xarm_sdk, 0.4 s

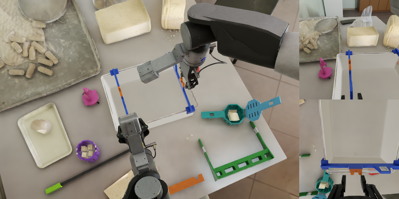R 459 -201 160, -1 -1 -100, 100 -10 0, 30. L 414 -3 126, 84 -7 -53, -7 -100 2, 27. Camera 181 27 968, 30 -12 -94, -38 -93 0
right.set_servo_cartesian([458.7, -201.1, 159.5, -179.7, 0.5, 84.5])
right.set_gripper_position(365)
left.set_servo_cartesian([413.7, -2.6, 126.2, 177.7, -57.8, -1.9])
left.set_gripper_position(326)

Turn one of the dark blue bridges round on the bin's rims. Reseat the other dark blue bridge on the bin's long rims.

right.set_servo_cartesian([466.8, -195.6, 161.5, -179.7, 0.6, 85.4])
right.set_gripper_position(361)
left.set_servo_cartesian([413.7, -2.5, 126.1, 177.8, -57.9, -1.9])
left.set_gripper_position(311)
